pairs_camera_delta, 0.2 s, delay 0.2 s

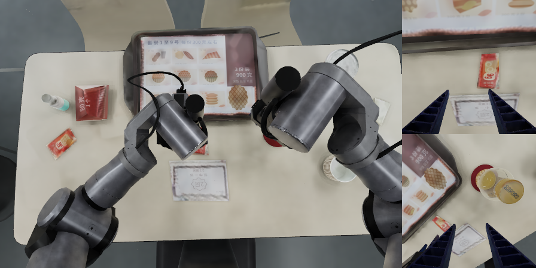R 162 -10 683, 4 5 100, 76 64 -6, 51. L -48 22 803, 1 9 100, 100 0 -1, 66. Camera 860, 0 -10 -100

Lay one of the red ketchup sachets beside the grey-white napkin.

R: position x=+76 y=-15 z=-61 rotation rx=-2.0 ry=-0.7 rz=+18.4 | L: position x=+48 y=+1 z=+20 rotation rx=-0.2 ry=-0.4 rz=-1.6 grip=-1
